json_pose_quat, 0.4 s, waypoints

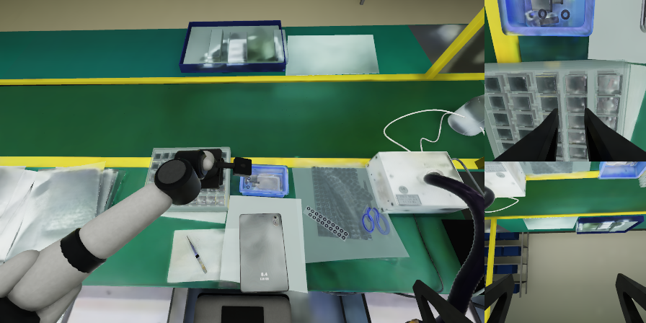R 279 -262 380, 79 -3 -61, 5 100 1, 89. L 534 64 110, 11 -12 -99, -99 2 -12, 22. Camera 298 -26 652, 47 3 -88, 1 -100 -3
{"right": {"position": [0.279, -0.262, 0.380], "rotation": [0.441, 0.024, 0.897, -0.004], "gripper": 0.089}, "left": {"position": [0.534, 0.064, 0.110], "rotation": [0.002, 0.694, -0.716, 0.083], "gripper": 0.022}}

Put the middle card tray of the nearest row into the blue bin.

{"left": {"position": [0.497, 0.168, 0.095], "rotation": [0.035, 0.712, -0.700, 0.039], "gripper": 0.021}}
